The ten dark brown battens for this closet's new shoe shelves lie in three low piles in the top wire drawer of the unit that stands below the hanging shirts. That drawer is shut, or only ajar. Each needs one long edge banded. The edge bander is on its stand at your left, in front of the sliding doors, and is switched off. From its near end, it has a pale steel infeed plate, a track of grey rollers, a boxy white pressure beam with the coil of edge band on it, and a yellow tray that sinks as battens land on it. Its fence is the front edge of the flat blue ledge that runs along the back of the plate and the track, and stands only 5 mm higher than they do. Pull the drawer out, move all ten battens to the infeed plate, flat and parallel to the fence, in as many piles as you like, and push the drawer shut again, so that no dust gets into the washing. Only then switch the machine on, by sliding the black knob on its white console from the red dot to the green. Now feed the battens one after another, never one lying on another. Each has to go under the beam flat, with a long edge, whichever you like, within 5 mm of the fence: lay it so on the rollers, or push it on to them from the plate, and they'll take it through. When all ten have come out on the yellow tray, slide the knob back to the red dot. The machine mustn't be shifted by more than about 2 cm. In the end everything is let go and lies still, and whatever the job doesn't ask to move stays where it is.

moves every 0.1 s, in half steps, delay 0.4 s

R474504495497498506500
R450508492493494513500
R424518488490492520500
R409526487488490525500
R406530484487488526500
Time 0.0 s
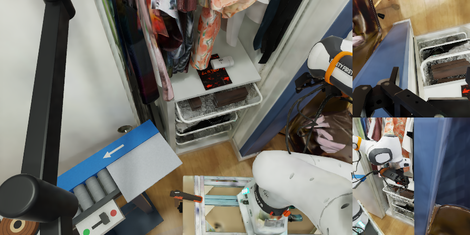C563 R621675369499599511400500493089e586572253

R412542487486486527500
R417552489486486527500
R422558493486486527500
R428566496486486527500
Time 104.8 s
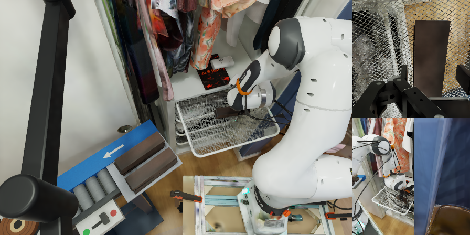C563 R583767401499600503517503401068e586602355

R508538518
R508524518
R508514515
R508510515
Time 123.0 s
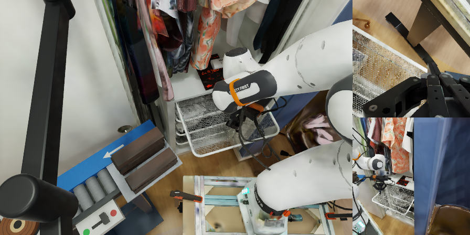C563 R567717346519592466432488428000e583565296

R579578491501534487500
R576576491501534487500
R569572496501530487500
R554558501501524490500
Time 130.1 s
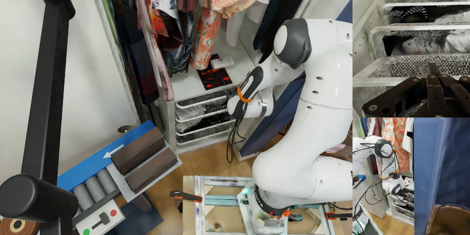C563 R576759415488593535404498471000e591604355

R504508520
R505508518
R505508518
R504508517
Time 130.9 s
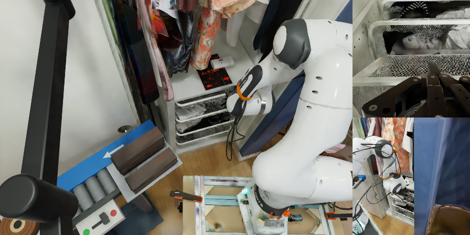C563 R575759418488593535404499471000e590604356

R500498506
R502496504
R502496504
R502496504
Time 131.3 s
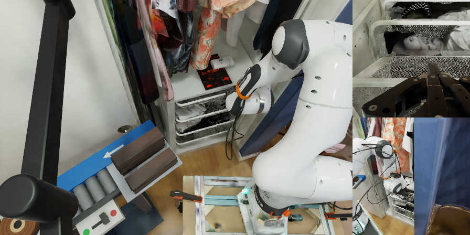C563 R576760418489593534405500470000e590605356

R502496504
R502496504
R502496504
R500496503
R506480484
R511466464
R493434439500494497500
R472406415497488494500
R442384395491480492500
R451406403490484493500
R444408389485482489500
R444410381482482487500
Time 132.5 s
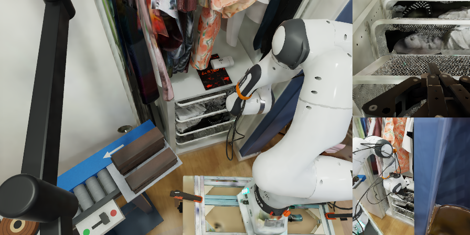C563 R575756417489593536405501468000e588601353

R434404371481478485500
R454426387483484489500
R454420384483482489500
R458418383482482487500
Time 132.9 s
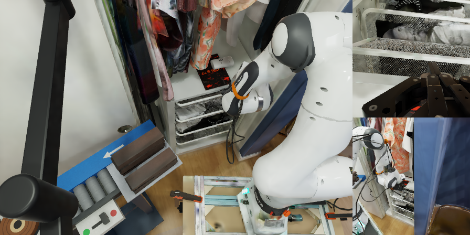C563 R563741411488593535409504459000e581588342

R448410376480478484500
R431398368480476484500e538426331
R449424385483484489500e550444369
R454422384483486489500
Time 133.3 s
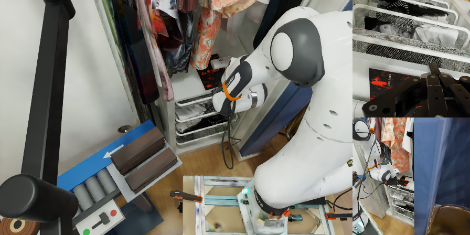C563 R552730403489595530413506450000e575578329

R464424385482486487500
R453418383481484485500
R440408379482480484500
R434402382484480482500
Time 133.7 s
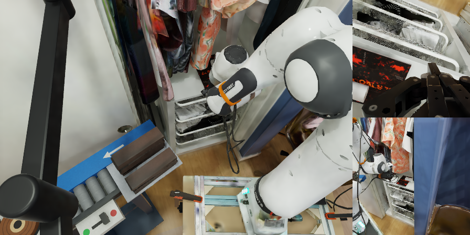C563 R539716393492597525421509439000e575569310

R435402388484480482500
R438406394484480482500e554498444
R438410399482480481500
R447424407485482481500
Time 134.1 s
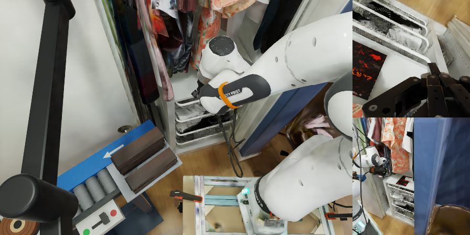C563 R527702381495598518429509430000e583566297

R454438414485482481500
R466456419487482482500
R473466423488482484500
R476476423488480484500
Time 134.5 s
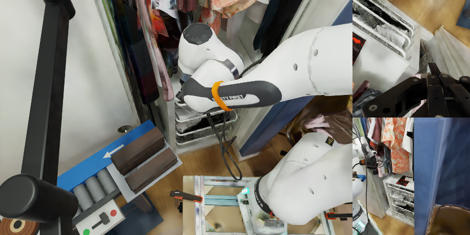C563 R510683367498599512441509420000e591565288

R477480422489478485500
R478488417489474485500
R479494413491472486500
R479500413491470486500
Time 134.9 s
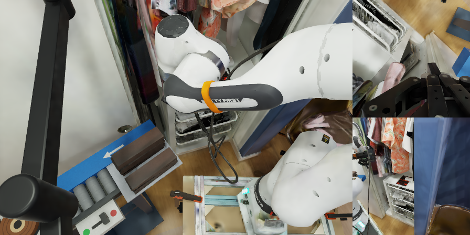C563 R501674358501600509449509415000e591565287

R484506412492468488500
R484512412492468488500
R486516411492468488500
R488520413492468488500
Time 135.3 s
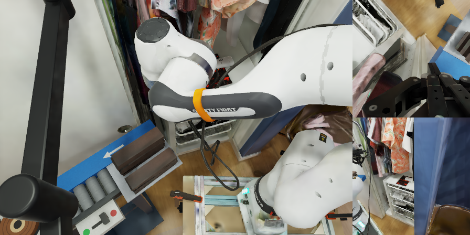C563 R492669347502600508461508408000e591565286

R487522414494468489500
R485524416494468489500
R485526416494466489500
R482526416494466489500
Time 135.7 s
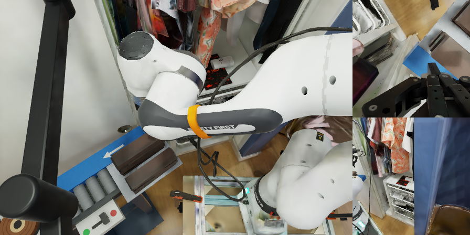C563 R485667333501600507477507403000e590565286

R480526419495466490500
R478526420495466490500
R477528422495466490500
R476528423497468492500
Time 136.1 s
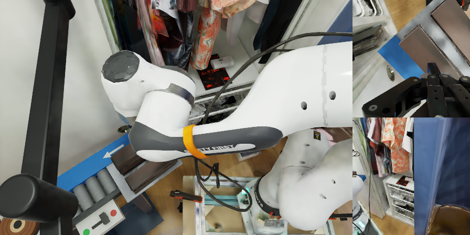C563 R477667318500600505497505400000e589565286

R473528423497468492500
R473528423497466492500
R470530423497466492500
R469530425495466493500
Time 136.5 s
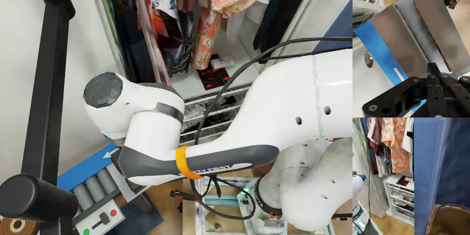C563 R471667305499600504515504401000e585565286

R467530426497466494500
R467530426497468494500
R467534426498468493500
R467536426498466493500
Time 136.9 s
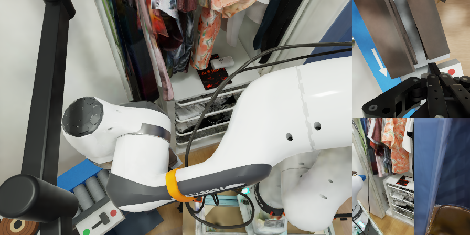C563 R464667291498600503532503405000e580565285

R466540428498468493500
R472564445498474493500
R480588460498480493500
R488604475500484492500
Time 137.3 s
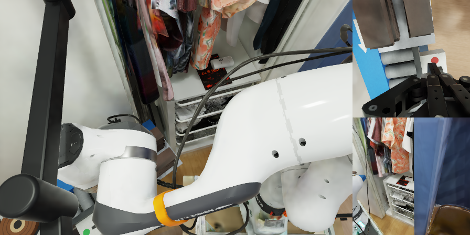C563 R458667278497600502548503412000e574566285

R497614492500490492500
R503612503501494493500
R510602509504496493500
R518590513504496493500
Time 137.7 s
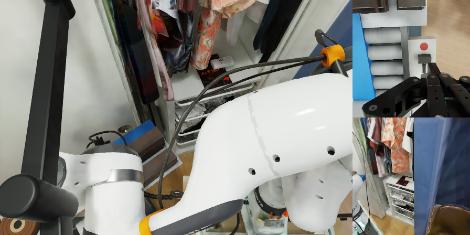C563 R452674268496600500558502418000e566567284

R523574516505498494500
R526564516504498496500
R528556517504498496500
R530552517505500494500
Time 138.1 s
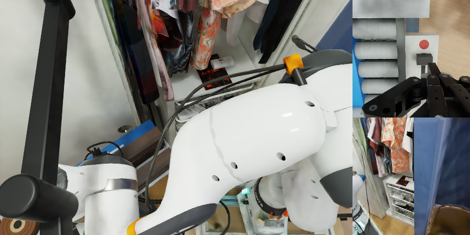C563 R449685267498600498560500420000e559569285

R530550517505500494500
R529550519505500494500
R528550517504500496500
R529550516504502496500
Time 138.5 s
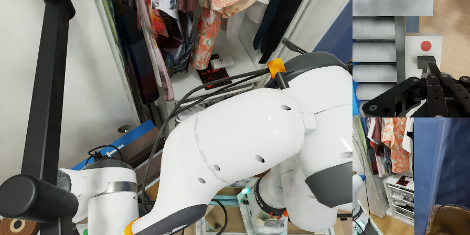C563 R449691266498600498560500420000e555570285

R530544517504502496500
R532538519505502494500
R531532520505502494500
R531530520505502494500
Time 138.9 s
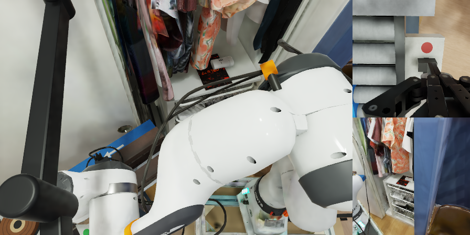C563 R448694266498600498561500421000e553571285

R531528520505502494500
R531528520505502494500
R526524516504502496500
R519516512
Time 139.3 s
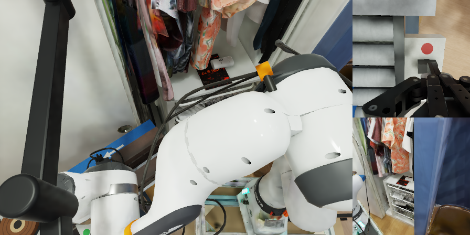C563 R449696266498600498561500421000e553571285

R509508505
hold
R500496497
R498496496
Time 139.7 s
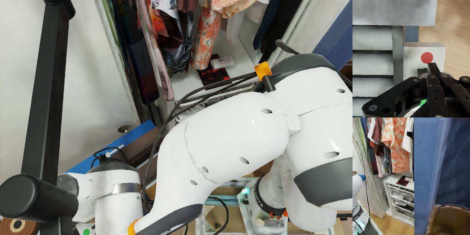C563 R452699268500600500561500421000e552571285

R500496497
hold
hold
R499496501
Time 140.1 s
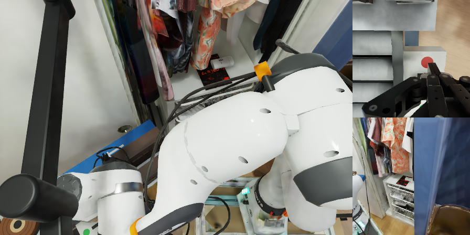C563 R452700269500600500561500420000e553571286

hold
hold
hold
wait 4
R501516501
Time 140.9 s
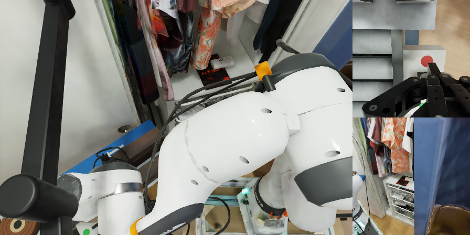C563 R452699269500600500560500420000e553571286

R501530501
R500546500
R500558500
R491556495
R484548491
R475532485
R467520480
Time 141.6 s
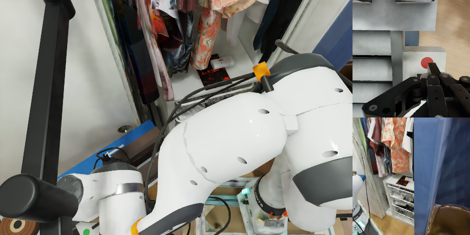C563 R453701269500600500561500421000e552572286

R461512475
R458510472
R459512471
R462512473
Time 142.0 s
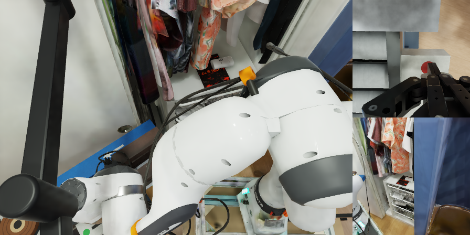C563 R452707268500600500561500421000e548574286

R466512474
R462510470
R458508466
R452508464
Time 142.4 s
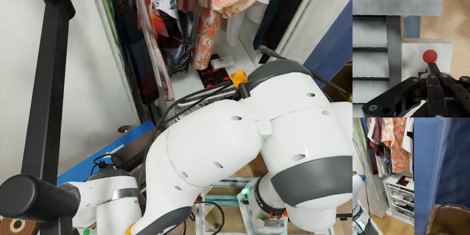C563 R448707266500600501561501421000e546575286

R447508460
R443508456
R441508454496500504500
R443508456495500506500
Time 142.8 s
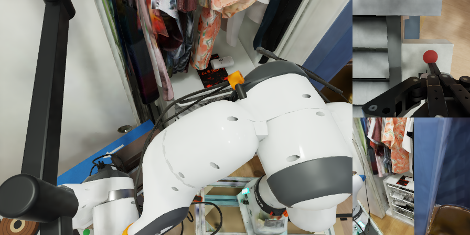C563 R448707266502600502561500420000e544576286

R449508461495500506500
R458508466496500504500
R468510476
R474510478
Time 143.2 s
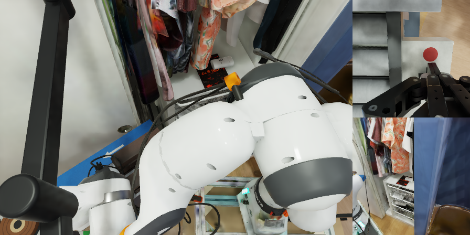C563 R447707265502600502561500420000e543576285

R477510481
R481508485
R488508492
R496504499
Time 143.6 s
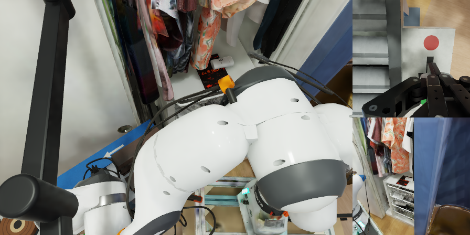C563 R444707262501600501561500420000e541578285

R497500500
R497496500
R499496499
R499496499
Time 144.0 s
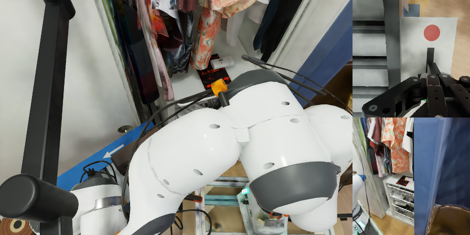C563 R442709260501600500561500420000e539579285

R499496499
R499496499
R499496499
R499496499
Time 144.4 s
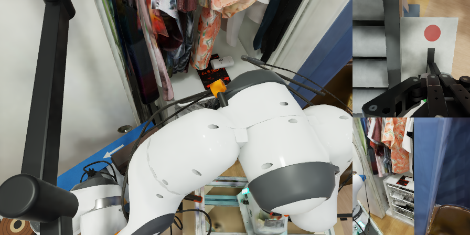C563 R441709260501600500561500420000e539579285

R499496499
R499496499
R499496499
R499496499
